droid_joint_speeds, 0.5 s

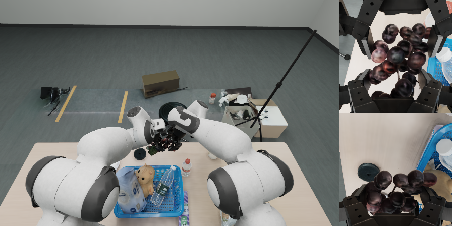R joints 20 10 -1 -120 37 124 23, 502 29 223, -16 47 -87, -95 -31 1, 70. L joints -12 -2 -3 -138 -33 143 39, 498 70 216, 10 -36 -93, -96 -28 0, 63. Camera -74 1 1110, 68 4 -73, 8 -100 2

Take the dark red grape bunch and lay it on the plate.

[0.00, -0.01, 0.00, -0.01, 0.01, 0.01, -0.01, 0.00, 0.00, 0.00, 0.00, 0.00, 0.00, 0.00, 0.00, 0.59]
